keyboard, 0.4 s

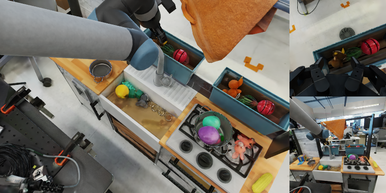R 47 579 570, 27 92 28, 52 11 -85, 67. Camera 772, 0 89 46, 100 0 0

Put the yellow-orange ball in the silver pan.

> a4 r20 s8 i6 e4 l2
